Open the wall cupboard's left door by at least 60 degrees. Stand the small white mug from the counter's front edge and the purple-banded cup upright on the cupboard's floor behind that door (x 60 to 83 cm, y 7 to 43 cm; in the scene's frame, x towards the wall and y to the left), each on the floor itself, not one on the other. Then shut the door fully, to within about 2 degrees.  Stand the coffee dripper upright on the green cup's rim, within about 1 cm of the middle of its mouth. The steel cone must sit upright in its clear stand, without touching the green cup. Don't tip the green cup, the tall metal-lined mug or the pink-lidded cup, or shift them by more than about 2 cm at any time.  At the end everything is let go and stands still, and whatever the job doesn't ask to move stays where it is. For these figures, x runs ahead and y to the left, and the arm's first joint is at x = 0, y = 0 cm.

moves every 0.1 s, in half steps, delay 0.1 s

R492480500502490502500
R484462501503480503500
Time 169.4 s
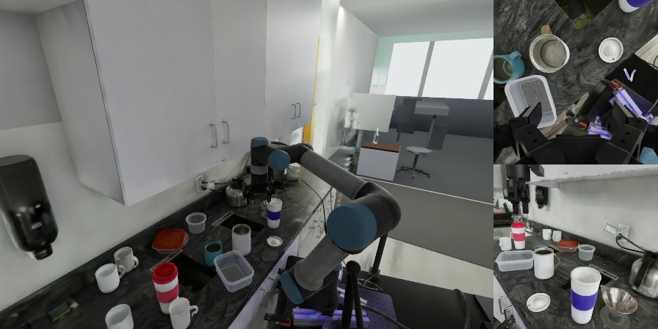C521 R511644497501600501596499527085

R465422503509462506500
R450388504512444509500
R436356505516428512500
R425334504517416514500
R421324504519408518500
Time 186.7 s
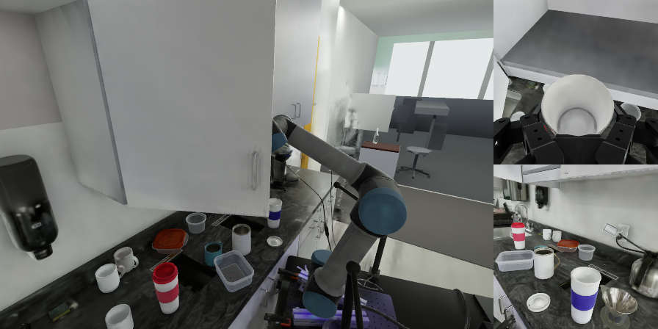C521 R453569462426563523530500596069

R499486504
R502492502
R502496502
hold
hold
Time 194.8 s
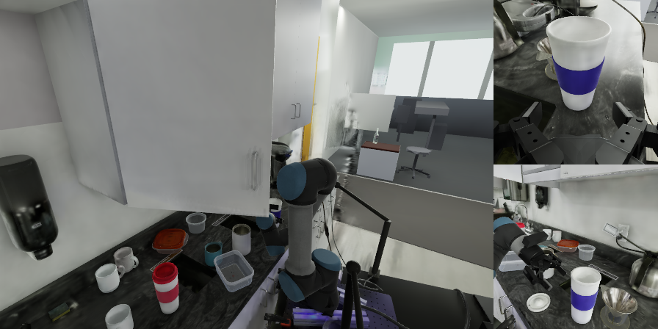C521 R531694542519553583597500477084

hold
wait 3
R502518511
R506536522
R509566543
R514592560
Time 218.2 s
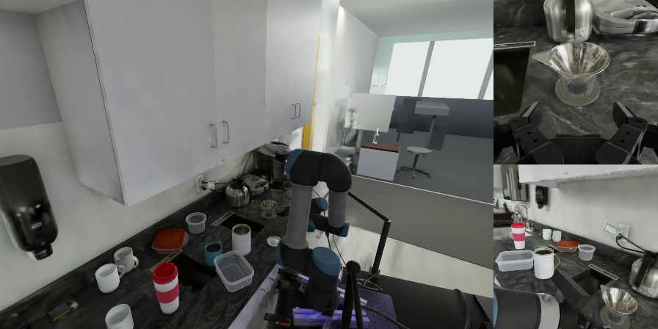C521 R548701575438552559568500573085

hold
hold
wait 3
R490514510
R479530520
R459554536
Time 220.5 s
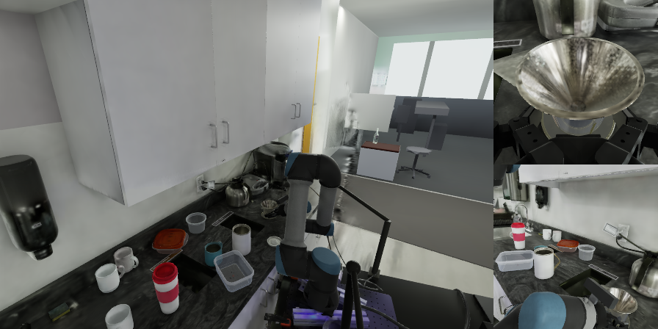C521 R531714591438552558568500573085

hold
hold
R502500500500498502460
R502500500500498502460
R502500498500500502460
hold
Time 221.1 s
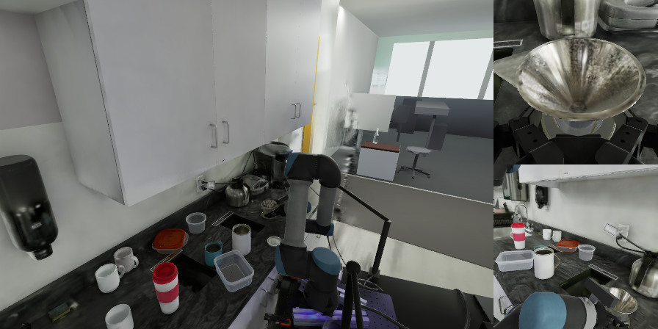C521 R531714591437552558568501573071

R502484498500500500460
R505468497500500500460
R496436481500500500460
R487408466500500500460
R457396432502502500490
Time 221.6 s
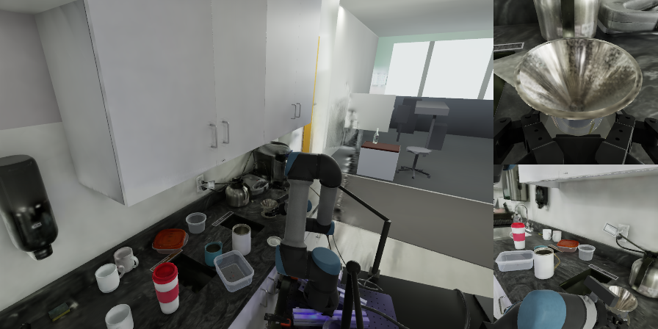C521 R531710590437552558568501573068

R429392401
R402398375502504498490
R384402356
R376406344
R371408339500504500490
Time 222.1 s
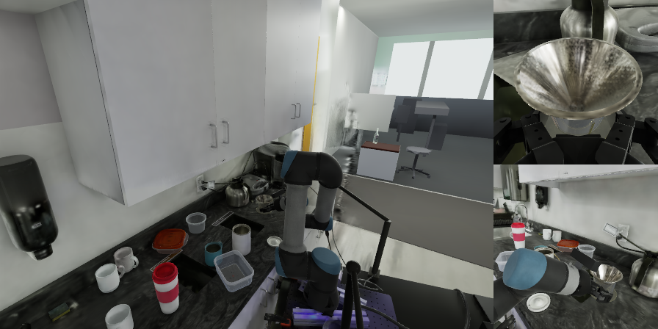C521 R521696576438552559569501573068

R369410337
R369410337502504500490
R370410335502504500490
R370410335
R370410333502504500490
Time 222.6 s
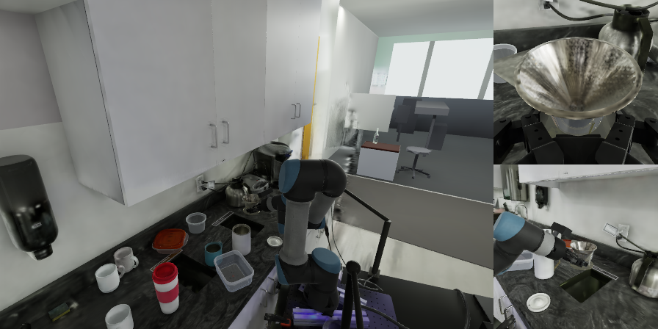C521 R501683553439552560570500571068

R370410333
R373410331
R373410329
R376414326
R379418322502498502490
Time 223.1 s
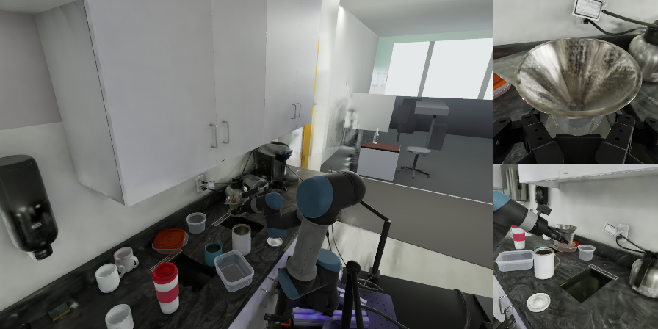C521 R479670526440552561571500570068

R390454317
R402488311
R427544318502502502490
R447590327502506502490
R466616345502508502490
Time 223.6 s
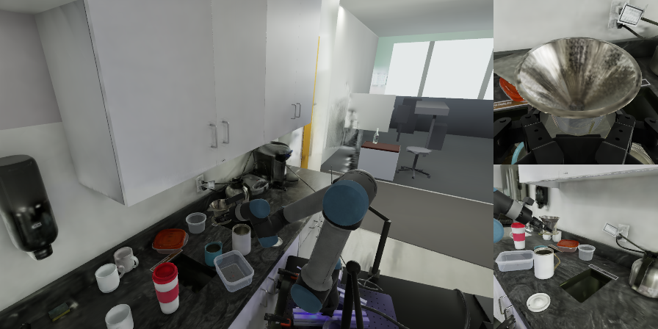C521 R465667501439552560571500571068

R478628362502510500490
R489614389500508500490
R494594413500506500490
R498562442
R500538463
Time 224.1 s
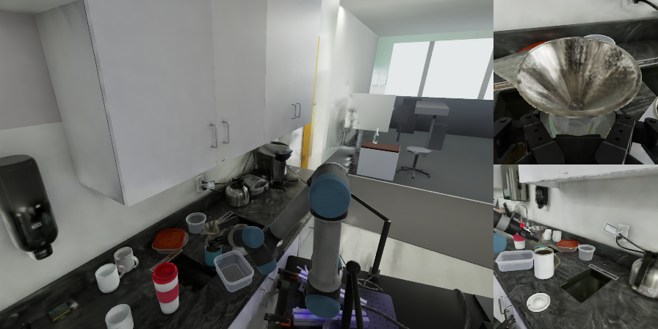C521 R461684483442552563573500568068

R500520480
R500508490
R501502494
hold
hold
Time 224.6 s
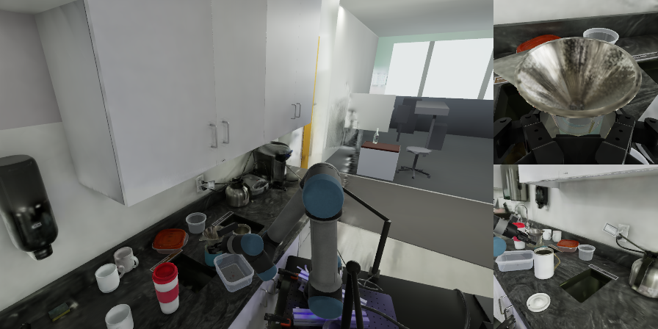C521 R461687479442552563574500568068

hold
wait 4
R488504516
R477510532
R471518539
R470526543502502500490
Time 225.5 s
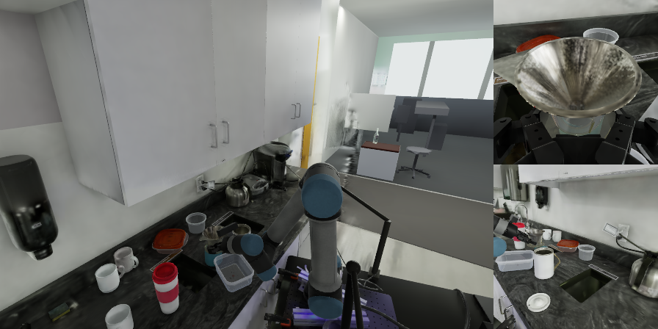C521 R460688480442552563574500567068

R476530534
R482530525
R488524516
R492516510
R494510507
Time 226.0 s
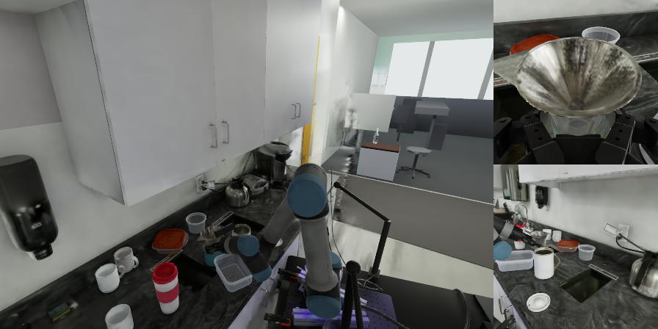C521 R457692485443551564574500567068

R497504505
R497502503500500500517
R497500503500500500517
R497500503500500500517
R498500502500500500517
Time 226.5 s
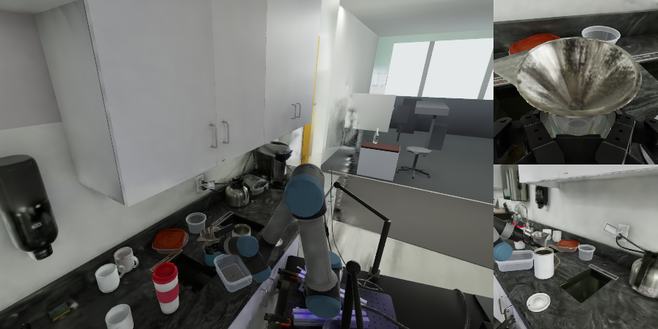C521 R457692485443551564574500567070

R500500502500500500515
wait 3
R514500485
R527498471
R545496450
R559494433
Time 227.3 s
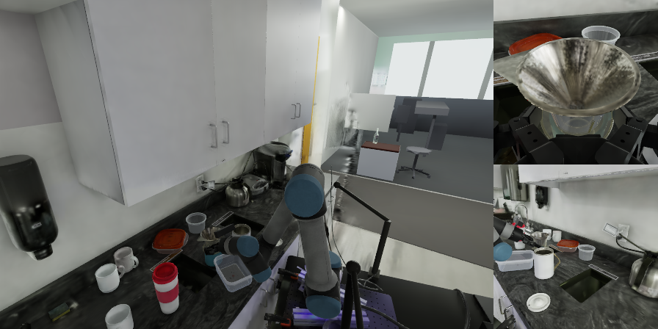C521 R458692484443551564574500567085

R570478421
R578464412
R578440414
R577422416
R564424430
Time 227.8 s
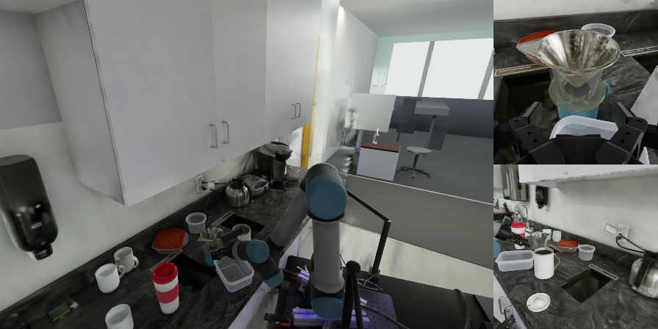C521 R469687472443551564574500567085

R553430444
R537452461
R523470476
R515482487
R508492491
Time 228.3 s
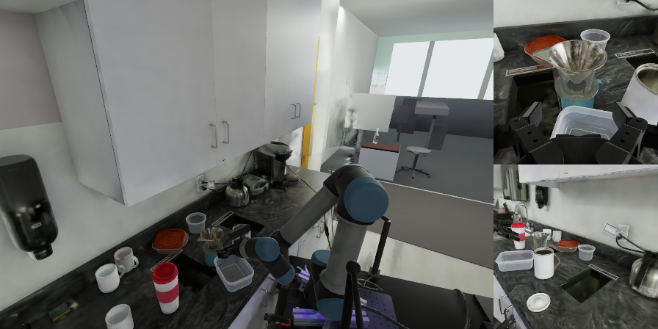C521 R475679465443551564574500567085

R505496495
R505498497
R503498497
hold
hold
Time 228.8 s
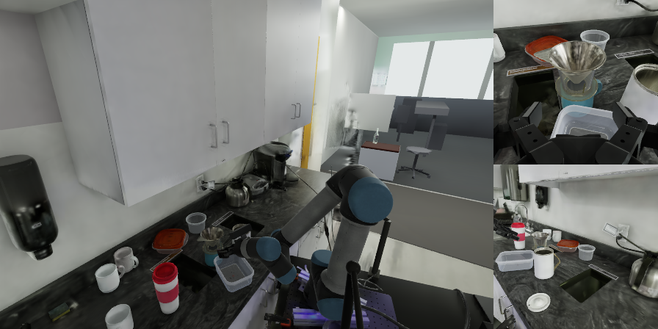C521 R475679465443551564574500567085

hold
hold
hold
hold
hold
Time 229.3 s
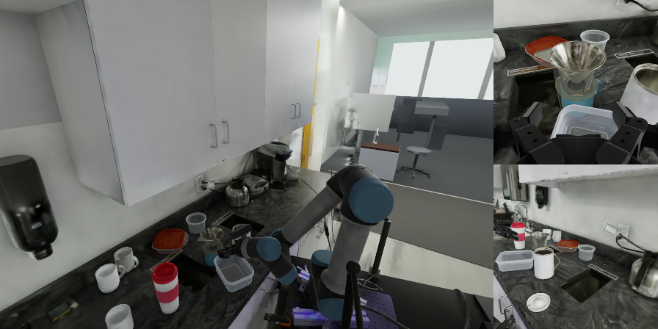C521 R475679465443551564574500567085

hold
hold
hold
hold
hold
